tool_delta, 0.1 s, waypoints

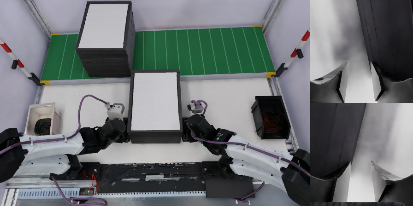R 101 923 338, -34 71 61, 94 23 24, 36. L -159 922 340, 30 71 64, 95 -22 -20, 37. Camera 953, -3 89 46, 100 4 0

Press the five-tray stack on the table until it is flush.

R520476494512507502502 L517526494491503497501
